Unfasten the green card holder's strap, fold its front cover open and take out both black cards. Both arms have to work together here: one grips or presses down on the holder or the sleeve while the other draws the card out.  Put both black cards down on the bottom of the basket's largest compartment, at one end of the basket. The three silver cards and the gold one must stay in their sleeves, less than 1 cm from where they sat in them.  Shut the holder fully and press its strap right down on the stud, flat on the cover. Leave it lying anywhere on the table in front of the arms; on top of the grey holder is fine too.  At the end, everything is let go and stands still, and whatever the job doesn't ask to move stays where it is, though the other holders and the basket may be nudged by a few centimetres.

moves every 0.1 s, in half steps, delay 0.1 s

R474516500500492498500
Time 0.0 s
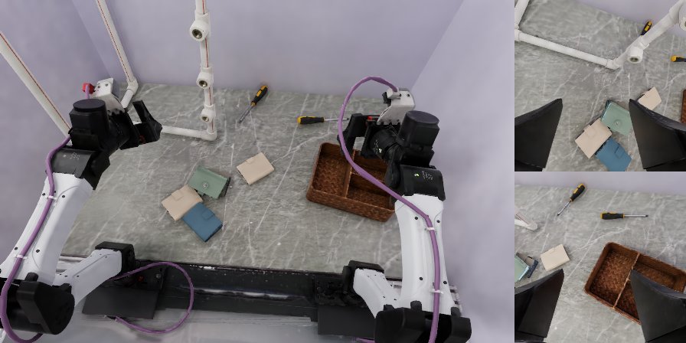C558 R565654373478539589597515517088 L430663380513543589595468501089

R448532499500484496500
R424544497502476496500
R444522501508482497500
R447510507515484495500
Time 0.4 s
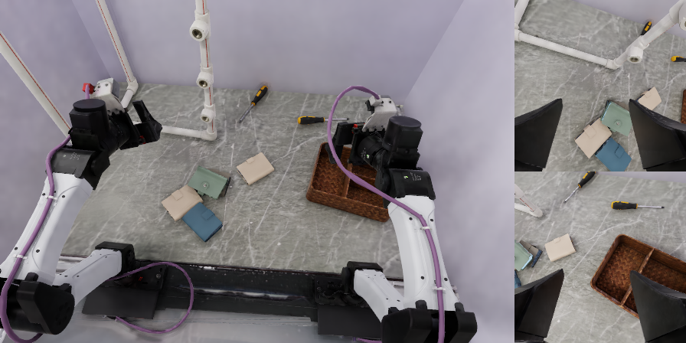C558 R557662372470544585596516525088 L430663380513543589595468501089

R443504511517484496500
R425516509517478494500
R445508509515484495500
R449508513515484495500
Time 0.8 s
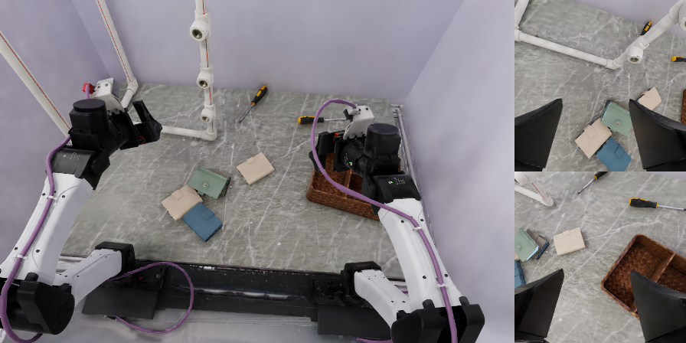C558 R547668371462544581593514535088 L430663380513543589595468501089

R442508515517482496500
R424522513515476495500
R441518510512482497500
R444514515514484497500
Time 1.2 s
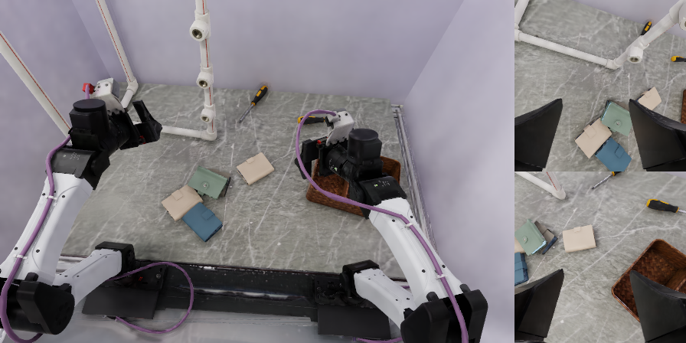C558 R539672370456544579589512543088 L430663380513543589595468501089

R438510516516482498500
R420520512517476496500
R439514512514482497500
R441514512516482498500
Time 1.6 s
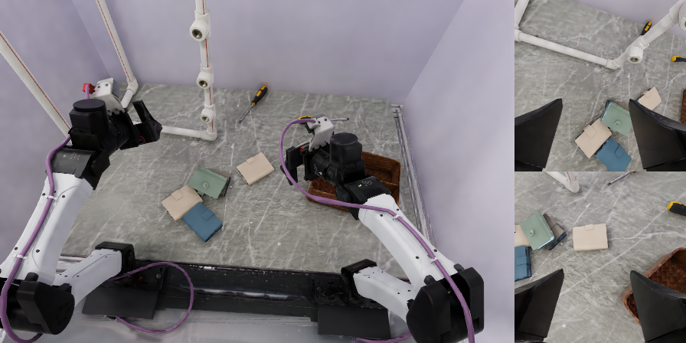C558 R528679370448545573584510554088 L430663380513543589595468501089

R436510514518480500500
R420520512516476498500
R437514510514480497500
R437512510516480500500
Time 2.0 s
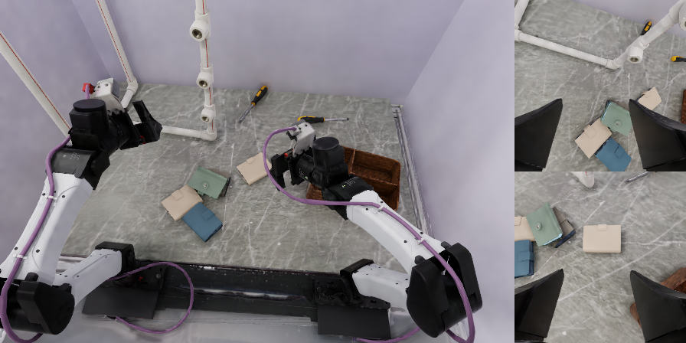C558 R520685370443545569579508561088 L430663380513543589595468501089

R433508512518480500500
R417520508516474500500
R435514508514480499500
R435512508514480501500
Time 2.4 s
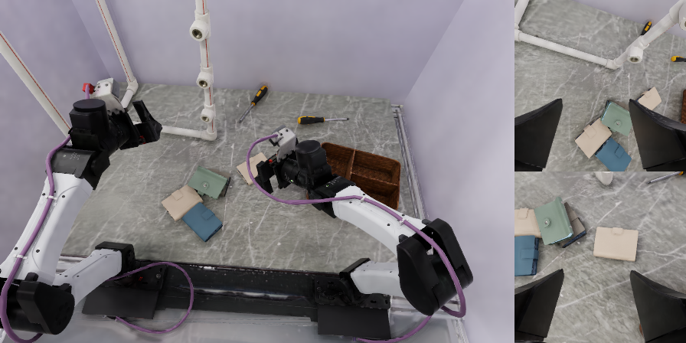C558 R509692369437547562572505570088 L430663380513543589595468501089

R429506509516478504500
R411516508516472502500
R429508507514478503500
R425496509518476506500
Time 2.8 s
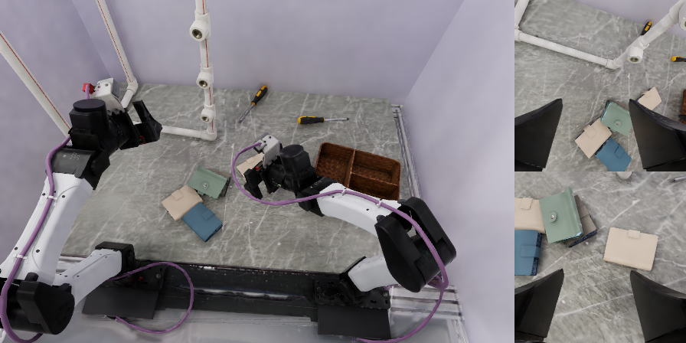C558 R501701368433550555565504576088 L430663380513543589595468501089

R414484516521474510500
R402488515519470508500
R414484514517474508500
R422476515517478510500
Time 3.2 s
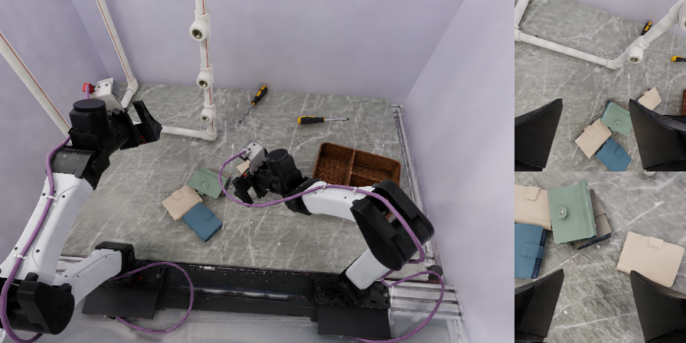C558 R493708367429551548558502582088 L430663380513543589595468501089

R430468517519480512500
R428472515517480512500
R434476514515480509500
R441472510515482509500
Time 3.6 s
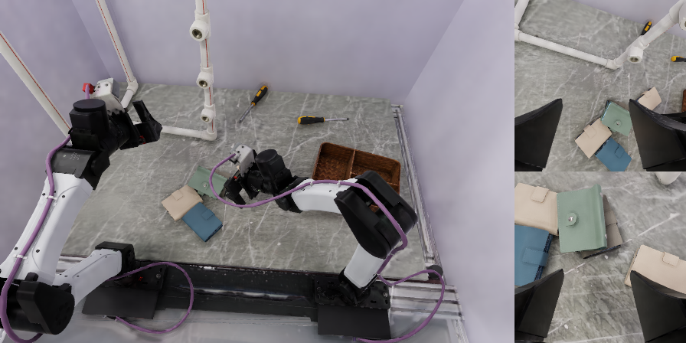C558 R487710368426551544552501586088 L430663380513543589595468501089

R447468513515484511500
R451466511515486511500
R451468511515486511500
R451468511513486509500
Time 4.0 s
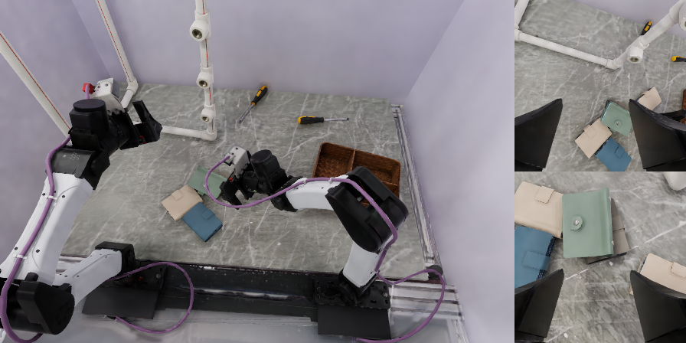C558 R484712368425551542548500587088 L430663380513543589595468501089

R451468511513486509500
R455466512513488509500
R463466510511490509500
R467466509511492509500
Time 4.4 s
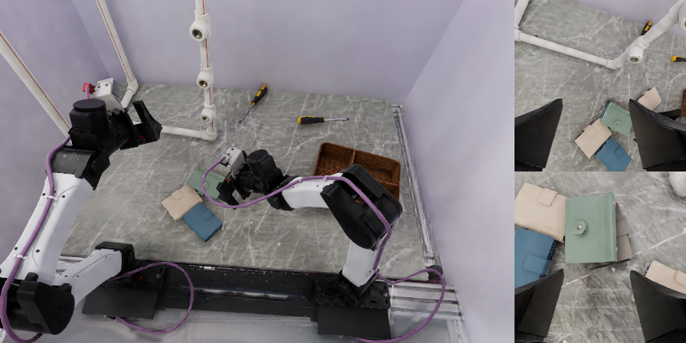C558 R481713368423550540546499589088 L430663380513543589595468501089

R469464509511492511500
R469464509511492511500
R469464511511492511500
R473468509511494509500
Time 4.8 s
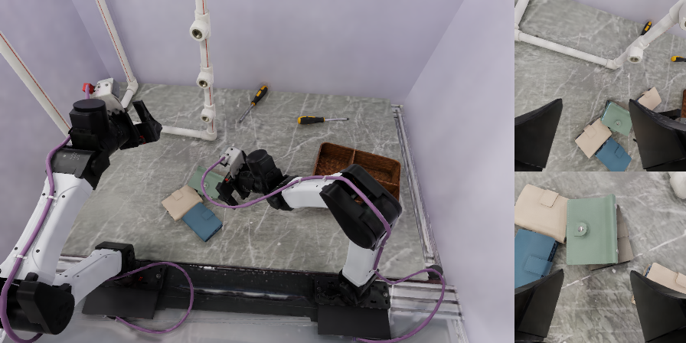C558 R480712368422549540545499589088 L430663380513543589595468501089

R481476506507496507500
R492490501
hold
hold
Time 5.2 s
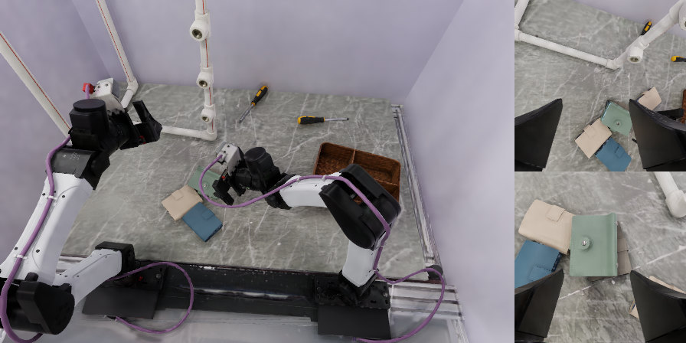C558 R477708369420545539543497590088 L430663380513543589595468501089

hold
R486510503
R471520507498498498500
R461528508
R465530509
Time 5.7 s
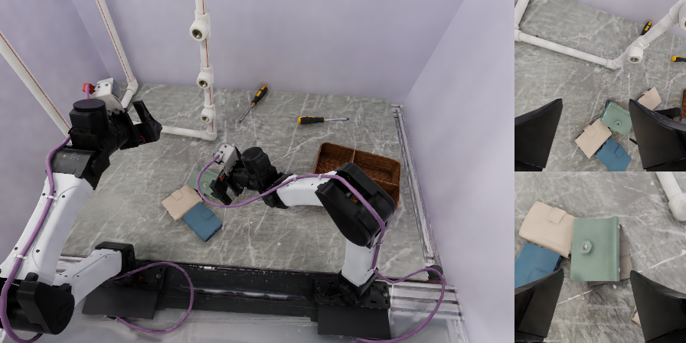C558 R475709369419545539542497591088 L430663380513543589595468501089

R477522506
R485516509
R491514511
R493514513500506500500
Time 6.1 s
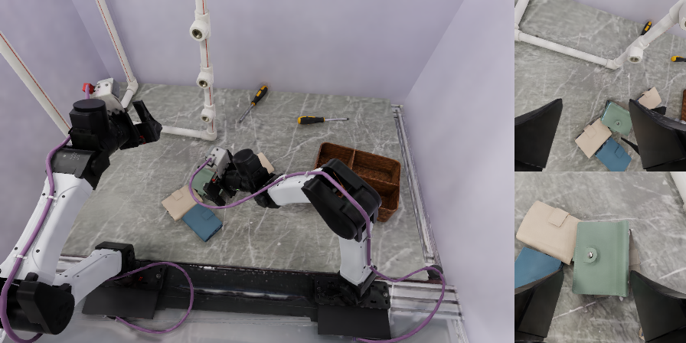C558 R469714369419546536539497592088 L430663380513543589595468501089

R497512512498506500500
R497512510498506500500
R497510510498506500500
R495514510498506500500
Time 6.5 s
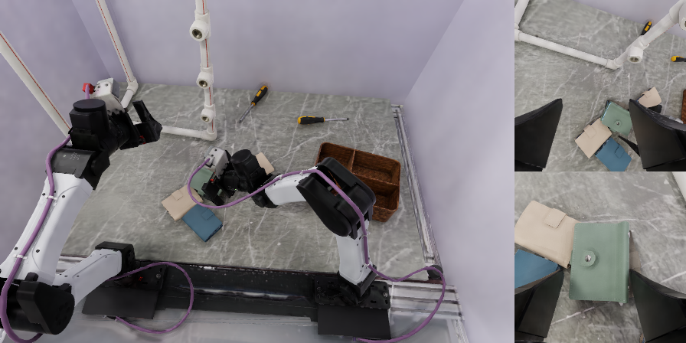C558 R468716370419546536539497592088 L430663380513543589595468501089

R495516508498506500500
R497512506498506500482
R501506506500506500482
R503500506500506500487
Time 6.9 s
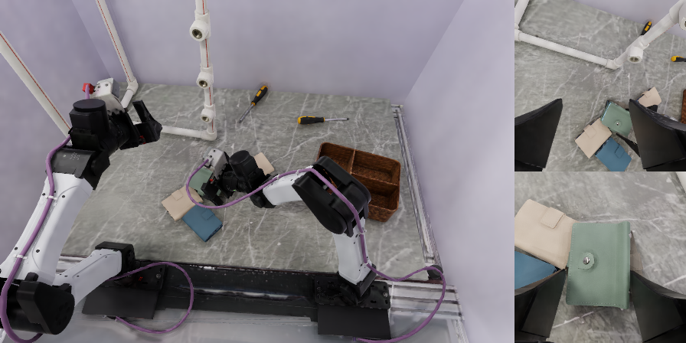C558 R467718371419546536539497592079 L430663380513543589595468501089

R502502502
R502502502
R502502502
R504502502498506500506
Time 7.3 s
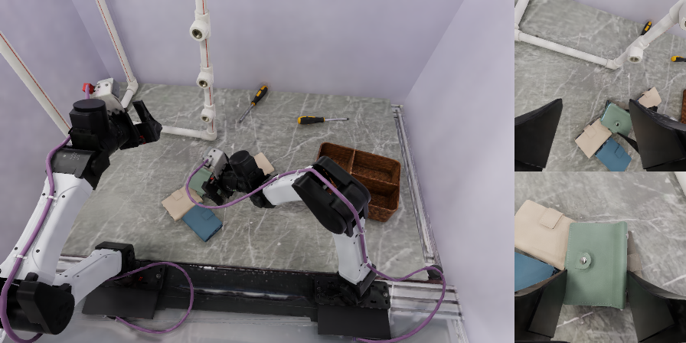C558 R467718371419546537540497592075 L430663380513543589595468501089

R504502502
hold
hold
hold
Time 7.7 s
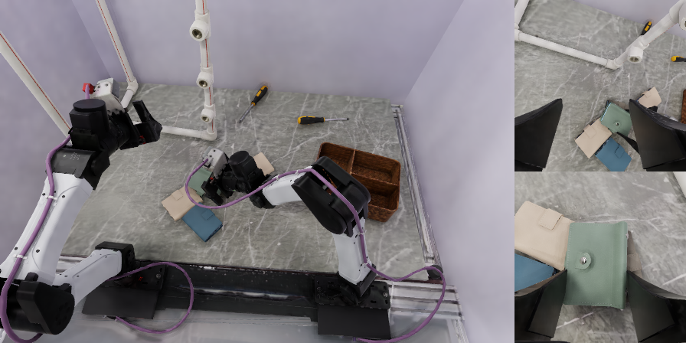C558 R467718371420546538541497591075 L430663380513543589595468501089

R504494500498502500490
R504486498500504500490
R510484499500520500490
R516484498500536500504
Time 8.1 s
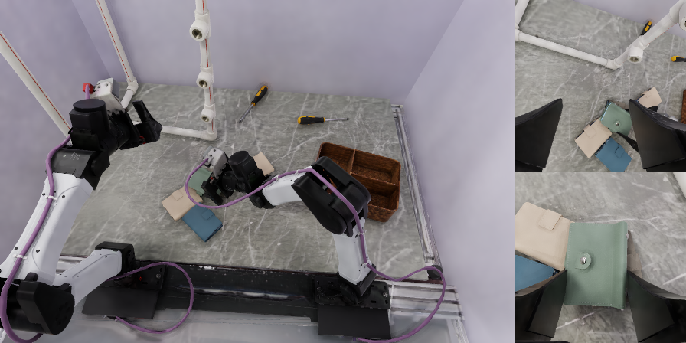C558 R467718371420546539542498591074 L430663380513543589595468501089

R524484496500550500500
R533484495500556500490
R538484500500562500490
R542484506502564500504
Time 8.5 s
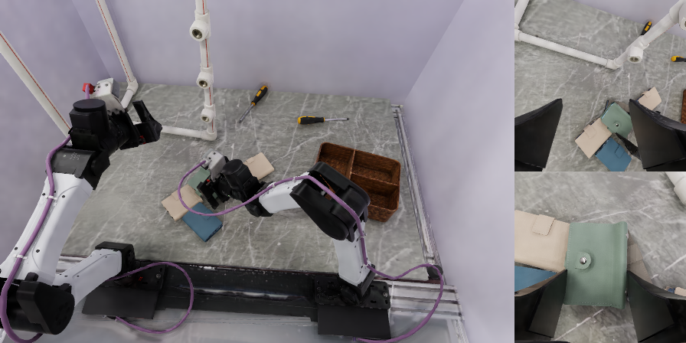C558 R467718370430547553559497581074 L430663380513543589595468501089

R543486510502566502500
R545488508502564500490
R541494508502548500490
R535500507502532500504
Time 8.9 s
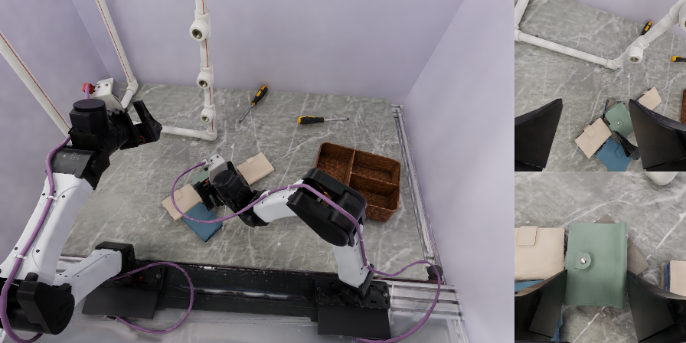C558 R470718370446547570578497562074 L430663380513543589595468501089

R529500509502520498500
R525500506500512498490
R520502504500508498490
R518502500500506496504
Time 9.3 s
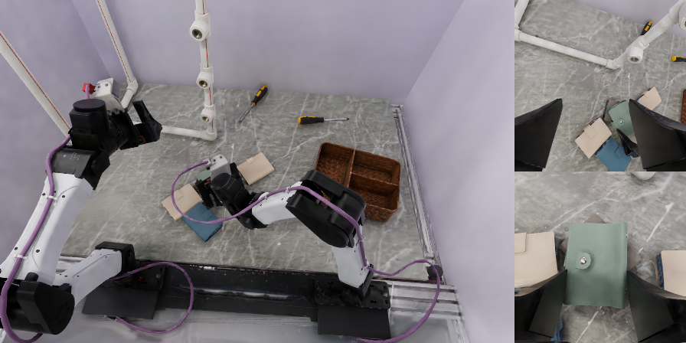C558 R472718371452546575584497555074 L430663380513543589595468501089

R518502500
R518502500
R514502497500502496490
R512502497
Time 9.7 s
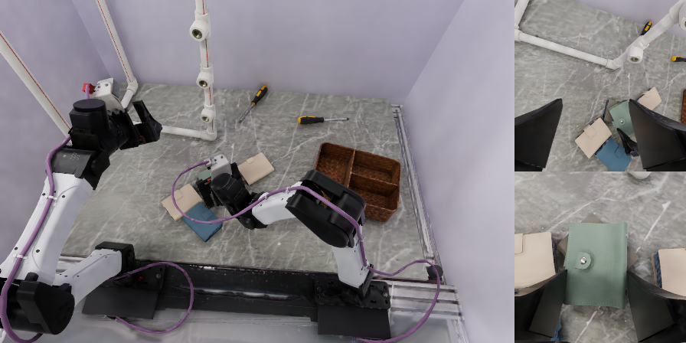C558 R473718371454546576585497553074 L430663380513543589595468501089

R508500499500500498504
R508500499
R506498501
R504498500500500498490
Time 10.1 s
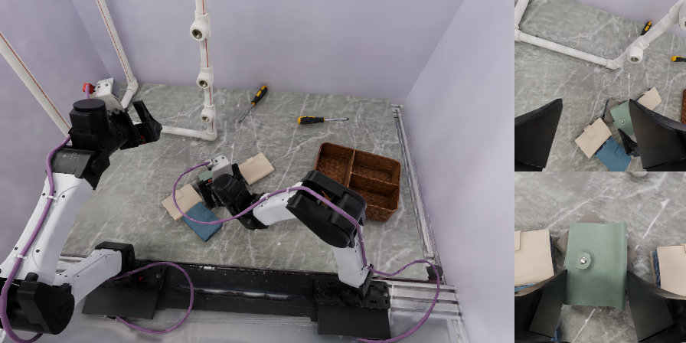C558 R474718371454546576585497553074 L430663380513543589595468501089

hold
R502498502500500498504
hold
R502500502500500500514
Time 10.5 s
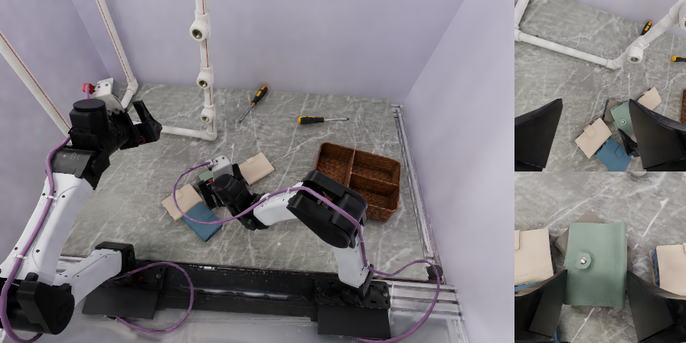C558 R474718371454546576585496553074 L430663380513543589595468501089

hold
hold
R498500498500498500491
R498500498500498500490
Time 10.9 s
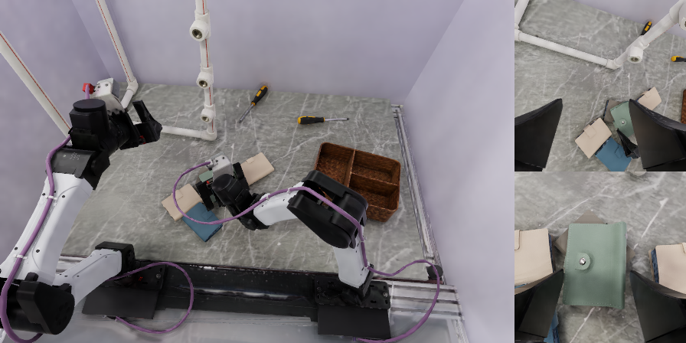C558 R474718371455546576585496553086 L430663380513543589595468501089

R498500500500498500493
hold
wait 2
R498500498498498500510
R496500498498498500510
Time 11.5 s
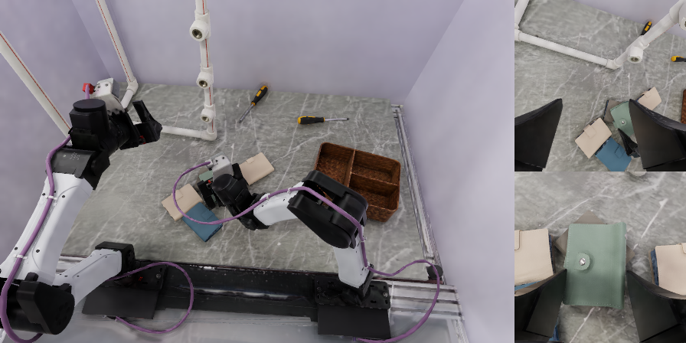C558 R474718371455546576585496553079 L430663380513543589595468501089

R496500498498500500508
hold
hold
hold
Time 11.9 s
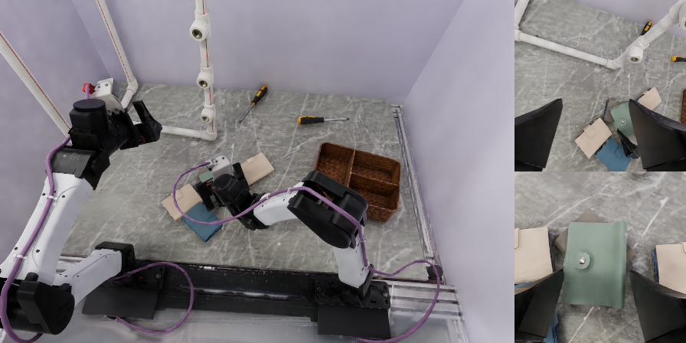C558 R474718370455547576585496553088 L430663380513543589595468501089

R498476500
R498456498
R504444502498502502489
R507444509496506502489
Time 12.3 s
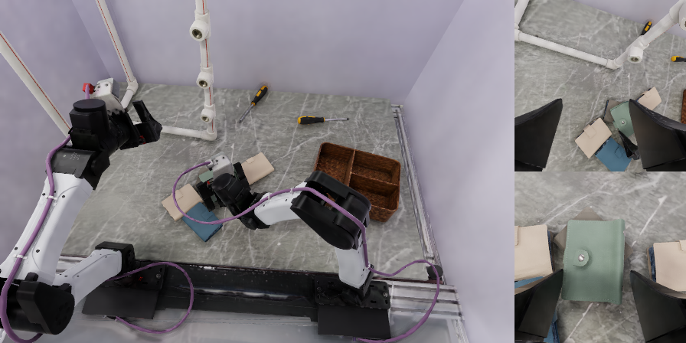C558 R475716370455548576585495553086 L430663380513543589595468501089

R514462519488510499469
R522484524480514496476
R531500531476518494460
R537504532473520491475
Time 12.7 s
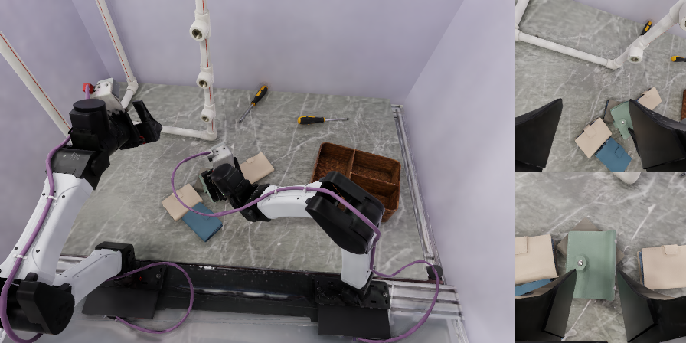C558 R477710372458551575586496551051 L430663380513543589595468501089

R536504528473520493462
R532504525473520493478
R534518525473520493477
R536534524473520491491
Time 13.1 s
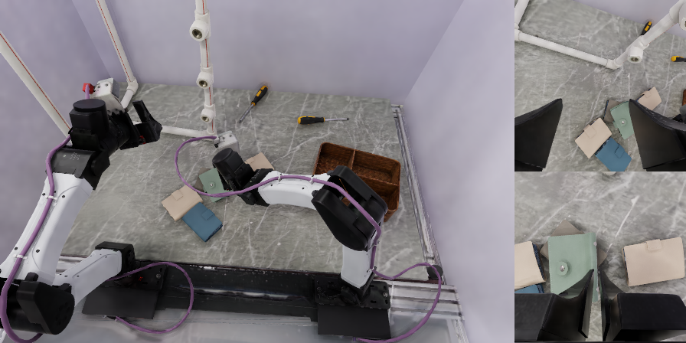C558 R481708376466559573590498544008 L430663380513543589595468501089

R536554524473520491500
R534570521473518489500
R527568515477514492500
R515560508484510494500
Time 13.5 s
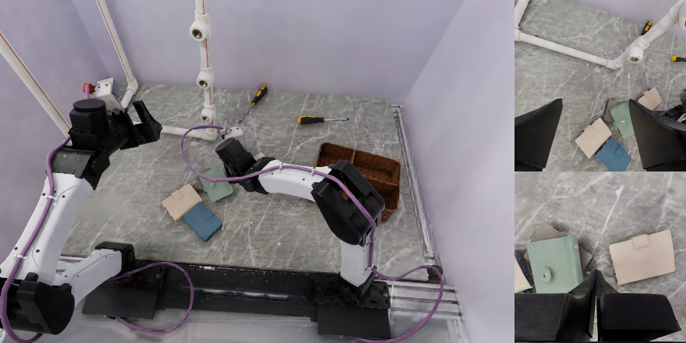C558 R487711381475568569594499535000 L430663380513543589595468501089

R506550505490506497500
R497546506494504499500
R497542506496504500500
R497540508
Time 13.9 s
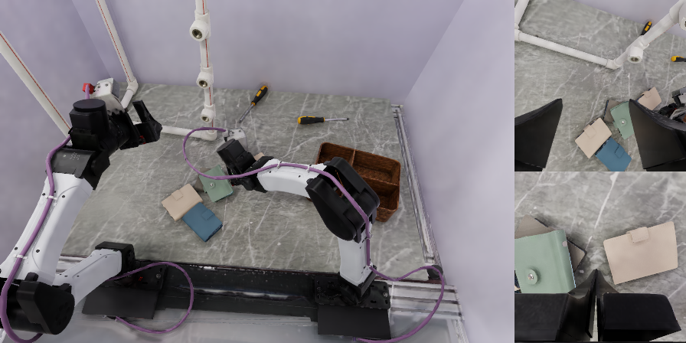C558 R489716380477572566594498534000 L430663380513543589595468501089

R497538508
R497542508
R499548506
R502552502
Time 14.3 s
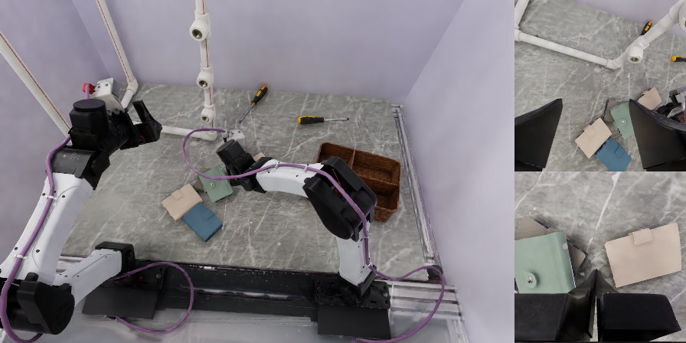C558 R488717381477571566594499534000 L430663380513543589595468501089

R504548500496504500500
R506544501496504500500
R506540501496504500500
R506538501496504500500
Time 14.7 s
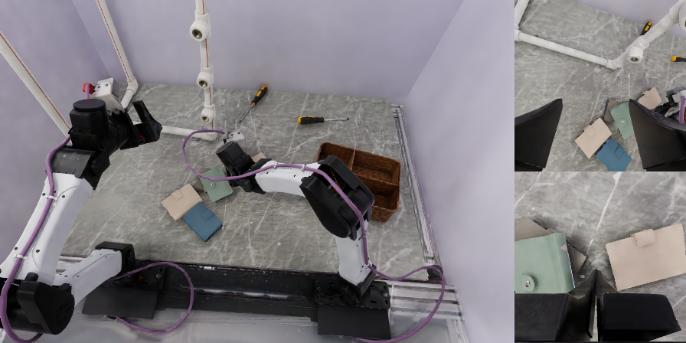C558 R488719381477571567594499534000 L430663380513543589595468501089

R508540499494504497500
R508540499494504497500
R508536497494504497500
R506522499
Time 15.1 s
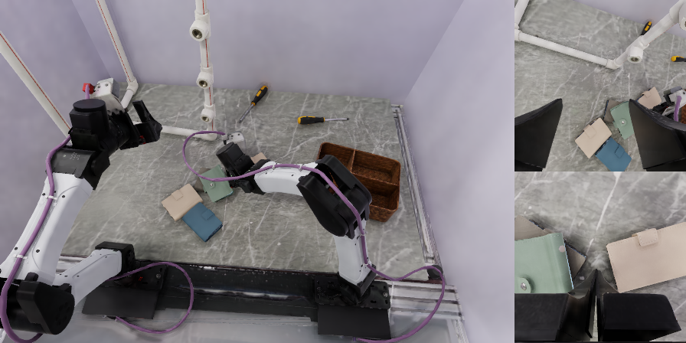C558 R488721381477571566594499534000 L430663380513543589595468501089

R502504502
R498494504
R498494504
R498496502
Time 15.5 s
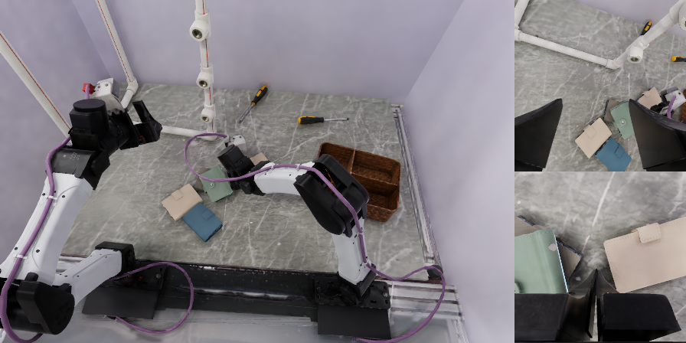C558 R489724381478573565595499532000 L430663380513543589595468501089

R498496500
R498496500
R498496500
hold
R498496500
hold
R505496509
R513496515
R522496522
R528496527
R528496525
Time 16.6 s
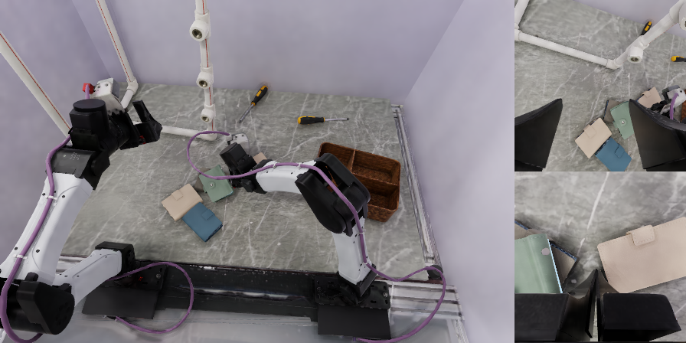C558 R490724382479573565595500531000 L430663380513543589595468501089

R524496520
R523496516502494498500
R519498510502496496500
R519496508502496496500
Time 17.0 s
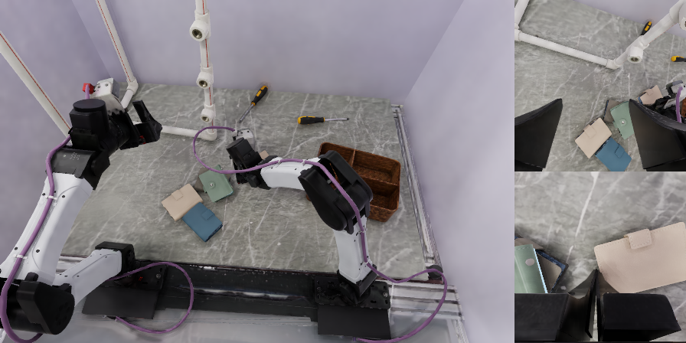C558 R493724386478573565595502530000 L430663380513543589595468501089

R521496508502496496500
R523496510502496496500
R527496513502496496500
R523494508503496494500
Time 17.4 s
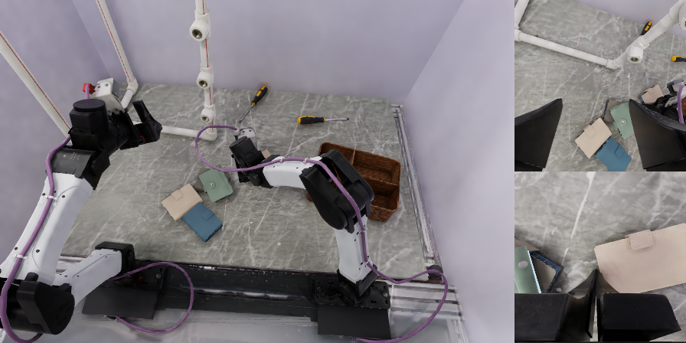C558 R495724388478573565595502531000 L430663380513543589595468501089

R518494504505496494500
R512492501504496496500
R510492499504496496500
R510490501
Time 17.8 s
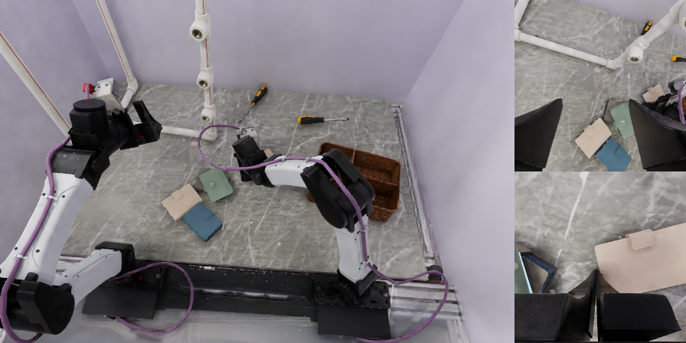C558 R496725388478573565595502531000 L430663380513543589595468501089

R508488503
R506488503
R506488503
R502490502
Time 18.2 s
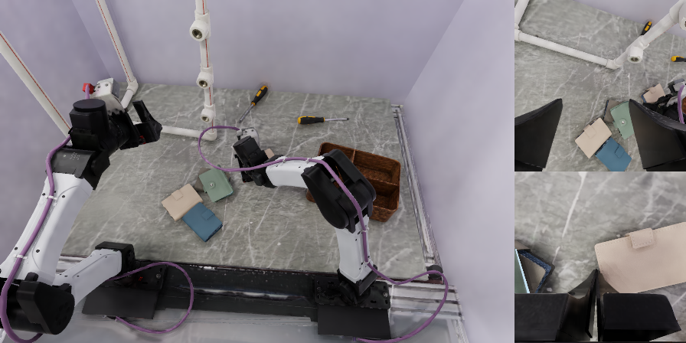C558 R497725388478573565595500532000 L430663380513543589595468501089

R500494502
hold
hold
hold
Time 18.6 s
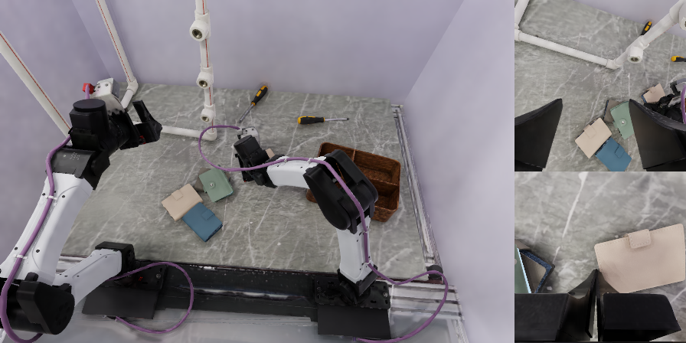C558 R497724388478572565594500533000 L430663380513543589595468501089

R494482495 L517518496497514506494
R489462491 L533538491495528514494
R480440474507500507500 L544552486494538518489
R474422459515500515500 L552560485492544519493
R470426453516500520500 L545548488496538518495
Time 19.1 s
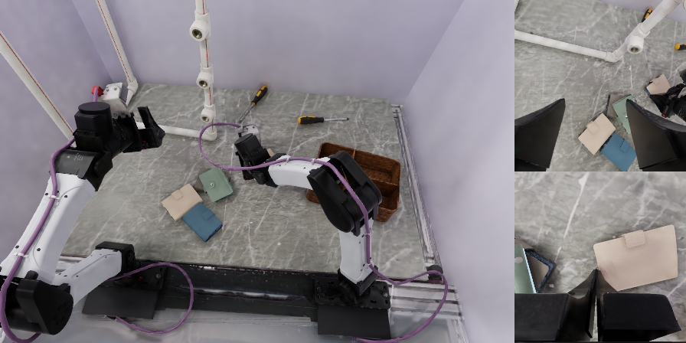C558 R498719388477570567595500532000 L432668379519547586596473494079

R460444438522498526500 L549546491498542518494
R450460437527498533500 L553550489498546520494
R440476430531496537500 L557558487496552522490
R430476433534494541500 L560562486496554522493
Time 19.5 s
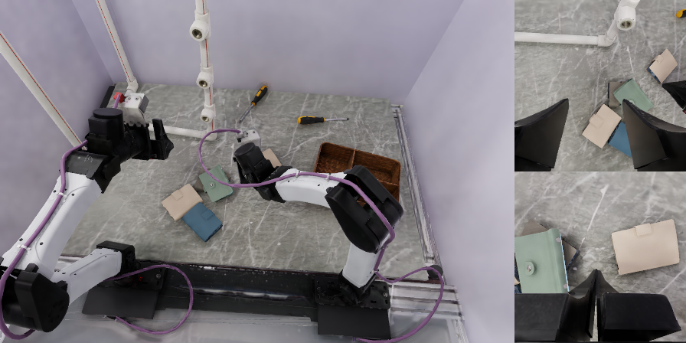C558 R494710378469560574593505536000 L438675377530553580595481477071

R423468440540494548500 L560562484496554522489
R423460446541496552500 L560560482498554522493
R439458468532500543500 L562558482498554522490
R457462490521502532500 L560560482496554522494
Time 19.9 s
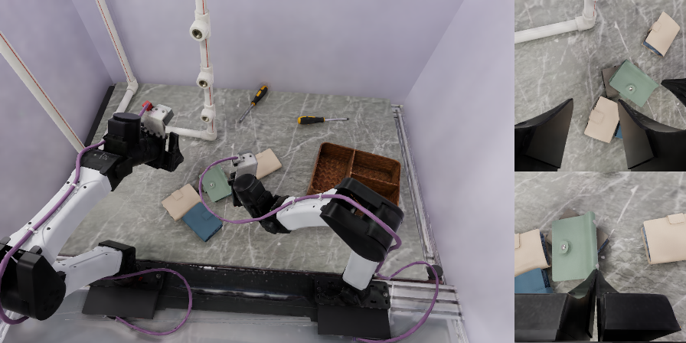C558 R485710366456541580589513543000 L446685374541560568589490455059

R473478505510504521500 L560560482496554520490
R486498503503504512500 L558562481496554520493
R490514497 L542542486499542514495
R492520495 L540538486499538512493
